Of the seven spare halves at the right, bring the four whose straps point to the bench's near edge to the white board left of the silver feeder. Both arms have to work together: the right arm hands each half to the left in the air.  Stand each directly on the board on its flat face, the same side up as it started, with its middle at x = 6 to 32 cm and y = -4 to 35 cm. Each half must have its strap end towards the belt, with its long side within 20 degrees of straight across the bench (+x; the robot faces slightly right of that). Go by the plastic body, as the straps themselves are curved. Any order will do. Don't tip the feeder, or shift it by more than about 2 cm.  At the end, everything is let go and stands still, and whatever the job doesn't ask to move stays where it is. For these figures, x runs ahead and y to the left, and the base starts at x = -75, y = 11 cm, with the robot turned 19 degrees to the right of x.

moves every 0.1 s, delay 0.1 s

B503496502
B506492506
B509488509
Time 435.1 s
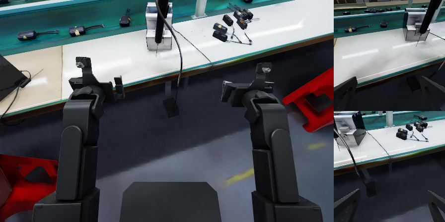C560 R562600335499539592600500501099e574610219 L449596336499535594600500502099e439610220

B512485510
B513484511
B513484511
B513483511
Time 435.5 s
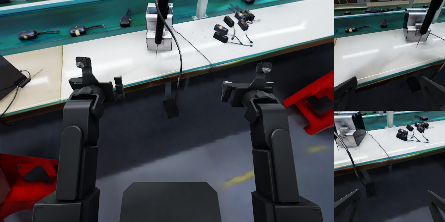C560 R563599336499539592600500501099e575608220 L450594338499535594600500502099e439608221

B513483511
B513483511
B514483511
B514484511
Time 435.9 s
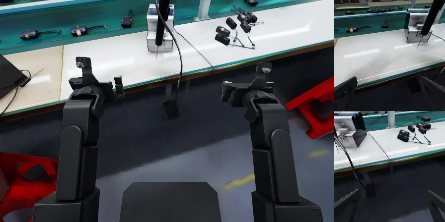C560 R559598335499539592600500501099e571607219 L446594336498535594600500502099e436607220

B514484510
B514484510
B513483511
B513483511
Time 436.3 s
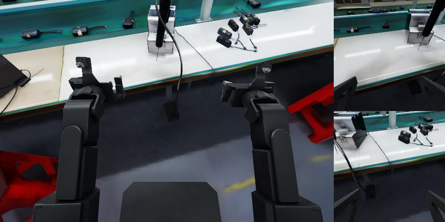C560 R563601337498539592600500502099e576610221 L450596337497535594600500503099e441610221

B513483511
B513483511
B513483511
B513483511
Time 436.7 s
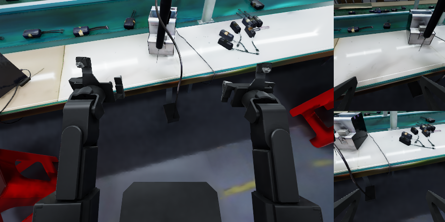C560 R565599338499539592600500501099e577609222 L452595339498535594600500502099e442609223

B513484511
B514484511
B514484511
B514483511
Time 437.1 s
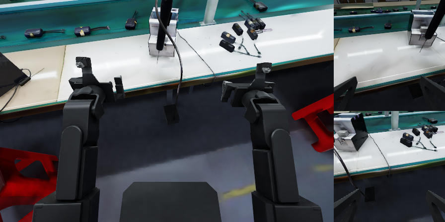C560 R559600339499539592600500501099e571609223 L446595340498535594600500502099e436609224

B513483511
B513483511
B513483511
B513483511
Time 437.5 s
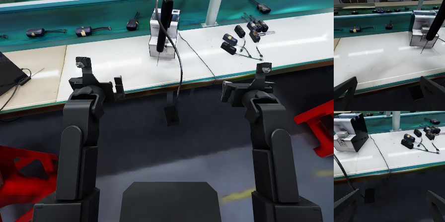C560 R564599335500539592600500500099e575608219 L451595337499535594600500501099e440608221

B513483511
B513483511
B513483511
B513484511
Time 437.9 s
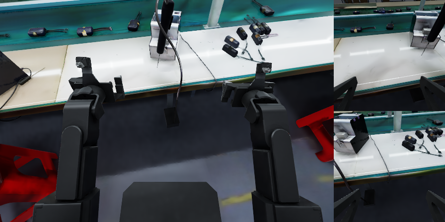C560 R564599337499539592600500501099e576608221 L451595338498535594600500502099e441608221

B513484511
B514484511
B514483511
B514483511
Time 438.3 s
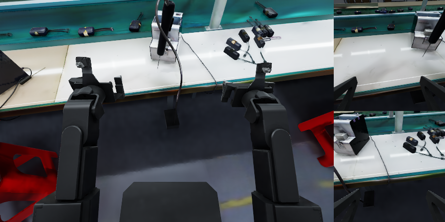C560 R559599336500539592600500500099e570608220 L445594338499535594600500501099e434608222

B513483511
B513483511
B513483511
B513483511
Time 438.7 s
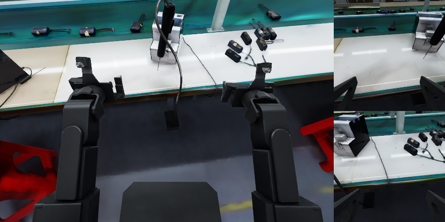C559 R561595341499539592600500501099e573605225 L448591342498535594600500502099e438604226

B513483511
B513483511
B513483511
B513483511
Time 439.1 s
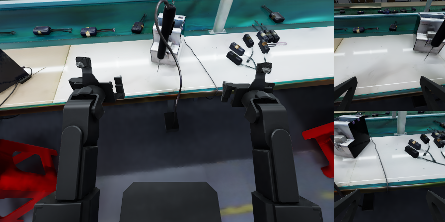C559 R567599342500539592600500500099e577608225 L454595344500535594600500500099e442608229

B513483511
B513483511
B513483511
B513483511
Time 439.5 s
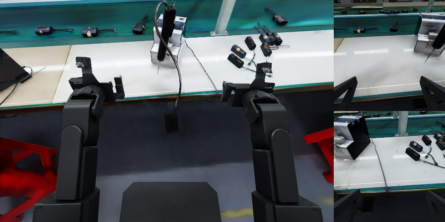C560 R560599336499539592600500501099e571608219 L447594337499535594600500501099e436608221

B513483511
B513484511
B513484511
B513484511
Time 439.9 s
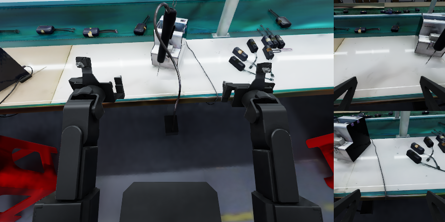C560 R564599334497539592600500503099e578608218 L451595334497535594600500504099e443608217

B513483511
B513483511
B513483511
B513483511
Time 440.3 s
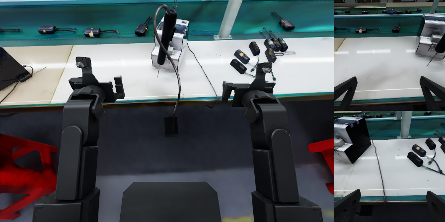C561 R557600338499539592600500501099e569609222 L444595339498535594600500502099e433609223

B513483511
B513483511
B513483511
B513483511
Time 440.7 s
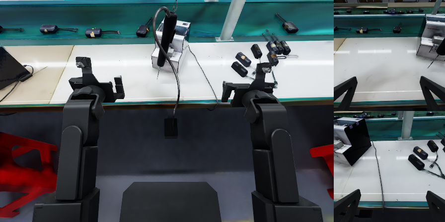C559 R560599340498539592600500502099e573608223 L447594339497535594600500503099e438608223

B513483511
B513483511
B513483511
B513483511
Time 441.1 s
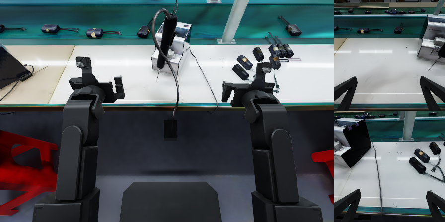C561 R562600335498539592600500502099e574609219 L449596335498535594600500502099e439609219

B513483511
B513483511
B513483510
B513483510
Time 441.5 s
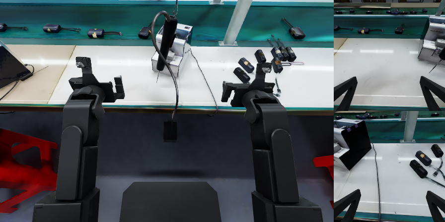C560 R564599337499539592600500501099e575609221 L450595338498535594600500502099e440608222

B513483511
B513483511
B513483511
B513483511
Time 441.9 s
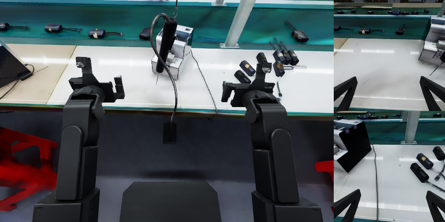C560 R558601337499539592600500501099e569610220 L444597338499535594600500502099e434610222

B513483511
B513483511
B513483511
B513483511
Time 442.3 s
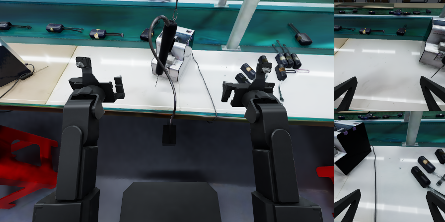C559 R565597338500539592600500500099e576606221 L452592340499535594600500501099e441606224

B513483511
B513483511
B513483511
B513483511
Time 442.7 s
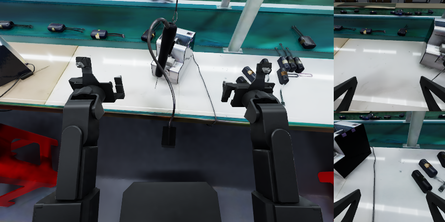C560 R565595337500539592600500500099e576605221 L452591339499535594600500501099e440605223

B513483511
B513483511
B513483511
B513483511
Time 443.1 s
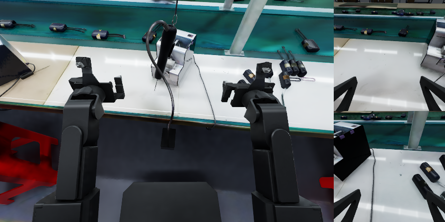C560 R561597337499539592600500501099e572607221 L448593339499535594600500501099e437606223

B513483511
B513483511
B513483511
B512483511
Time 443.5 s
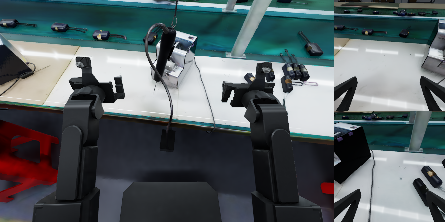C561 R561598337498539592600500502099e574607221 L448593337497535594600500503099e439607220

B512483511
B512483511
B513483511
B510487508
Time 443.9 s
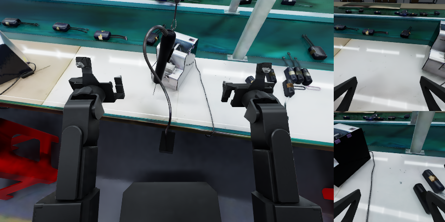C560 R563600337499539592600500501099e575609220 L450595338499535594600500502099e439609222

B507491504
B504494502
hold
hold
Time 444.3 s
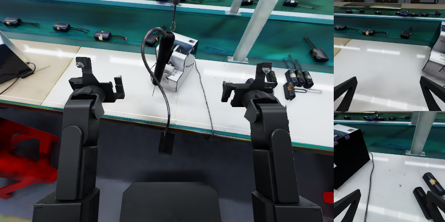C560 R563599335499539592600500501099e575608218 L450595336499535594600500501099e439608220

hold
hold
R512508499495496499460
R525517499489492498460
R547526500482490495469
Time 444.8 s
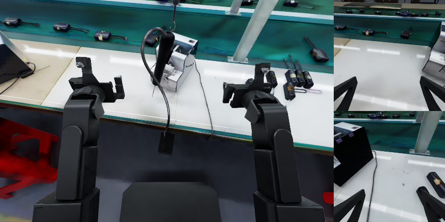C560 R564602334492545589600501508064e581606219 L450595336499535594600500502099e439608220

R553530501478487494490
R552528503480488494500
R549528502482490495500
R537524501487493497500
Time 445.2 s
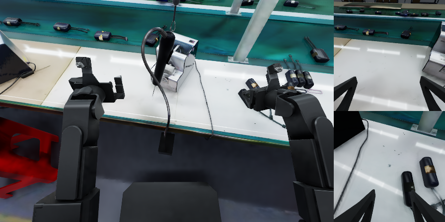C560 R581613333480569570596500528053e601599223 L450595336499535594600500501099e439608220

R530518501492497497500
R515510501496499499500
R506503502
R501498502
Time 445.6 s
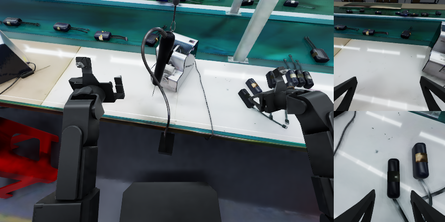C560 R589618333480574564595499530053e608594225 L450595336499535594600500501099e439608220

R500497502
R501497502
R501498502
hold
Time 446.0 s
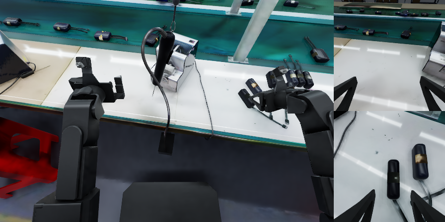C560 R589618333480574564595499531053e608594226 L450595336499535594600500501099e439608220

hold
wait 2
R500510503
R499520506500499501500
R498529506
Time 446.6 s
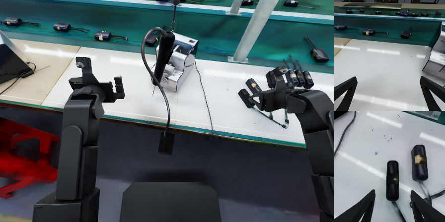C560 R589620335478573565595500532053e608594227 L450595336499535594600500501099e439608220

R498531506
R496525504
R494520503
R496511501
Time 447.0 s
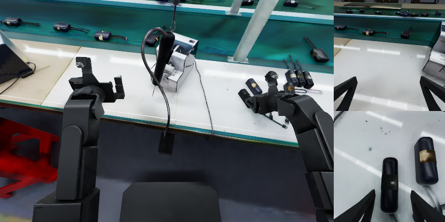C560 R589629337479574564595500531053e608595228 L450595336499535594600500501099e439608220

R496505501
R496502501
R496501501
R496502500500500500461
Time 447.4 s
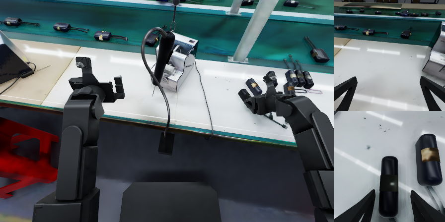C560 R589630337479574564595500531053e607595229 L450595336499535594600500501099e439608220

R496502500500500500461
R496502499500500500474
R499501499500500500487
R498501499499499500488
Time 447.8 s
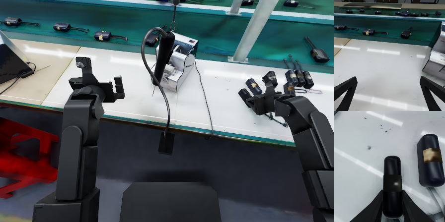C560 R588630337479574564595500531027e607595229 L450595336499535594600500501099e439608220

R499501499499500500488
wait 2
R499490499 L505499489502506503468
R499479499 L511499478505511507468
R498458500502499500490 L512503465505516511481
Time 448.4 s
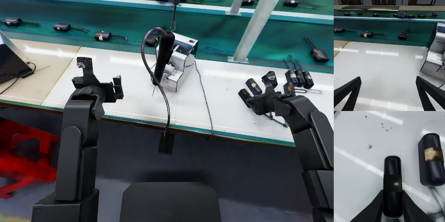C560 R588629336479576561595501532027e607595229 L452594334504530595600504494067e435607216

R498440501504498499490 L517504460506520512500
R488431494511490495490 L517500462507521513500
R479430487517483492490 L517501463507521513500
R467449474518479490490 L518500465507521513500
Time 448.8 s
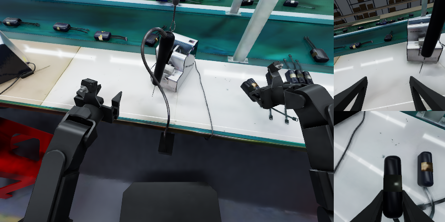C560 R581608334474571565590493543027e609593227 L459594320527522594592522468066e421600204

R461470465516479490490 L517502466507520514500
R460485462514479489490 L519501468507521513500
R458488464514478489490 L520502468506521512500
R460489465514479489490 L520501470507521513500
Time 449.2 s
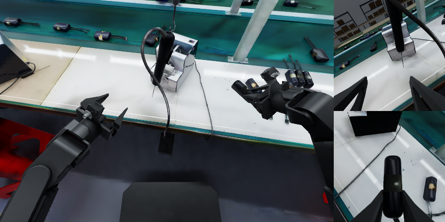C560 R565601321463561570571470563027e613591219 L466594308549519585574543448066e408592199

R459489464514479490490 L522501469507521513500
R459489464514478490490 L524501470507521513500
R459489464514478490490 L526501470507521512500
R458489464514478490490 L528500472507521512500
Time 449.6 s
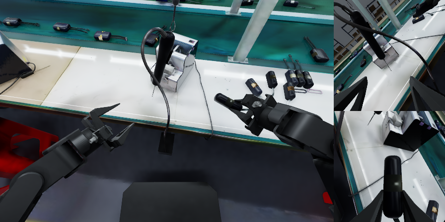C560 R549599309450553569545448572027e614590214 L475595298568521570547561436066e399585201

R456489462514478490490 L530498474508521512500
R456488462514479491490 L534495478509522511500
R456488461513479492490 L536492482509522511500
R460490464510482493490 L536492487508519509500
